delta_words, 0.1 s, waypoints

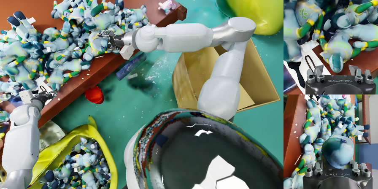R -209 653 486, -80 48 36, -39 -87 30, 59. L -563 885 299, -14 74 66, 98 1 20, 67. Camera 1233, 0 96 29, 100 0 0

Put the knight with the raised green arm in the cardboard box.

R right 120 up 2 away 38 tipnear 5 cw 8 tipleft 2 close 24 L right 0 tipaway 0 open 1
